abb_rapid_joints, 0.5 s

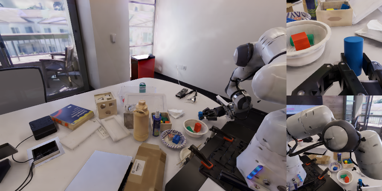R joints -57 71 -12 -88 68 90 17, 372 -336 49, 60 74 -31, 77 -64 -5, 30. Camera 50 533 655, 65 -60 -47, -67 -74 2
MoveAbsJ [-56.7,71.3,-12.3,-88.0,67.9,90.2,16.6], vmax, fine, tool0;
g_MoveTo 29.6;

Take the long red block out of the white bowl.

MoveAbsJ [-58.6,75.3,-10.9,-83.3,68.3,89.6,15.1], vmax, fine, tool0;
g_MoveTo 0.4;
